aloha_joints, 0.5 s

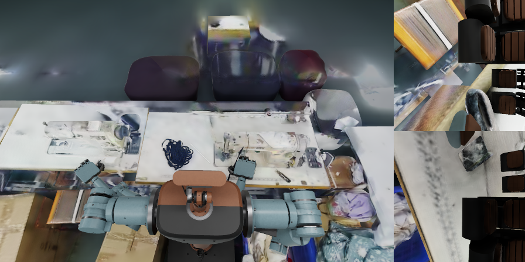R joints 92 -93 21 78 -86 -88 -96, 335 -240 41, -2 -9 -100, -74 67 -5, 49, tips -72 -71 110, -82 -129 117, -61 -144 115, -14 -82 62, 5 -92 53. L joints -84 -106 -155 83 -151 -32 -16, 330 697 1, 8 13 -99, 30 94 15, 28, tips -72 81 102, -73 117 109, -51 129 109, -12 83 61, 8 92 53. Camera -166 -11 1276, 53 3 -85, 3 -100 -2
[-1.473, -1.854, -2.704, 1.440, -2.644, -0.562, -0.283, 0.19, -0.072, 0.081, 0.102, -0.073, 0.117, 0.109, -0.051, 0.129, 0.109, -0.012, 0.083, 0.061, 0.008, 0.092, 0.053, 1.604, -1.626, 0.370, 1.364, -1.495, -1.532, -1.669, 0.34, -0.072, -0.071, 0.110, -0.082, -0.129, 0.117, -0.061, -0.144, 0.115, -0.014, -0.082, 0.062, 0.005, -0.092, 0.053]

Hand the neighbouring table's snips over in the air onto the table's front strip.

[-1.494, -1.851, -2.725, 1.362, -2.691, -0.677, -0.216, 0.08, -0.069, 0.082, 0.099, -0.073, 0.116, 0.109, -0.046, 0.116, 0.103, -0.012, 0.082, 0.061, 0.008, 0.092, 0.053, 1.604, -1.626, 0.370, 1.364, -1.494, -1.532, -1.669, 0.37, -0.072, -0.072, 0.109, -0.082, -0.129, 0.117, -0.061, -0.144, 0.115, -0.014, -0.082, 0.062, 0.005, -0.092, 0.053]
